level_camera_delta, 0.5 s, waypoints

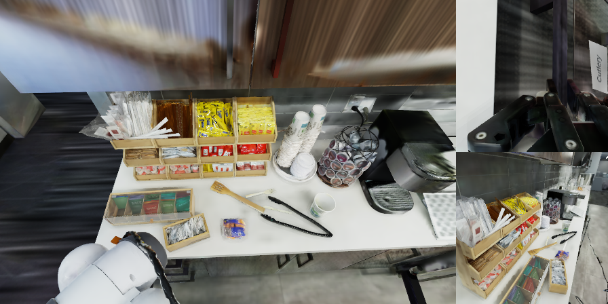R -319 1048 165, 36 62 70, 5 73 -68, 17. Camera 943, 1 79 61, 100 -1 0

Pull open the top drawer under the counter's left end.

R502499439490503499483
